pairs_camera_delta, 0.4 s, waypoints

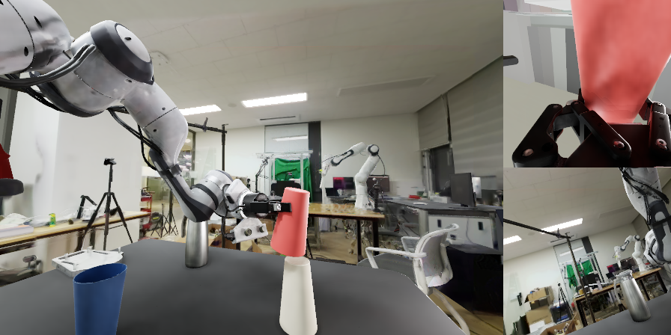R 112 96 448, 69 -13 -71, 72 8 69, 66. Camera 340, 1 -100 8

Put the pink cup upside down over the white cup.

position x=+7 y=-4 z=+13 rotation rx=-7.8 ry=-2.1 rz=-8.1 grip=-40
